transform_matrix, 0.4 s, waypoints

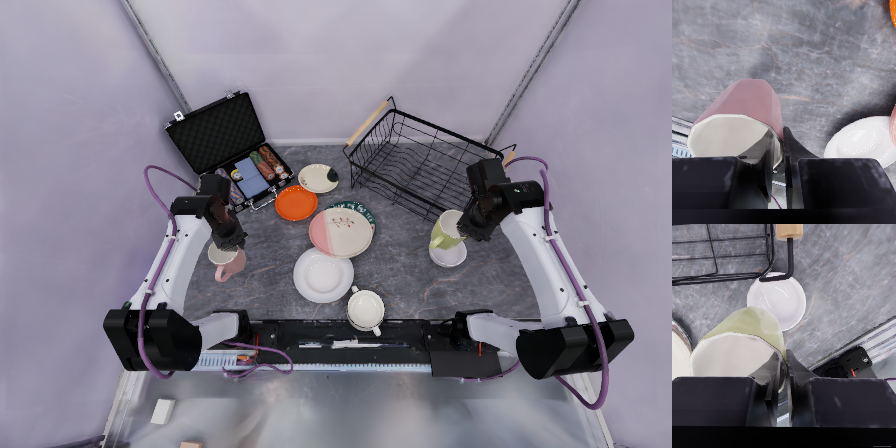R 227 -303 199, 33 -26 -91, -61 -79 0, 7. L 220 312 147, 26 13 -96, 47 -88 1, 7. Camera -110 15 851, 49 3 -87, 1 -100 -3
right matrix: 0.720 -0.611 0.330 0.227 -0.554 -0.792 -0.257 -0.303 0.419 0.002 -0.908 0.199; gripper: 0.007
left matrix: 0.844 0.468 0.261 0.220 0.450 -0.884 0.129 0.312 0.291 0.009 -0.957 0.147; gripper: 0.007

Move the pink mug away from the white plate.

right matrix: 0.784 -0.514 0.348 0.162 -0.466 -0.858 -0.216 -0.391 0.410 0.007 -0.912 0.198; gripper: 0.000
left matrix: 0.880 0.405 0.249 0.162 0.393 -0.914 0.098 0.394 0.267 0.012 -0.964 0.137; gripper: 0.000
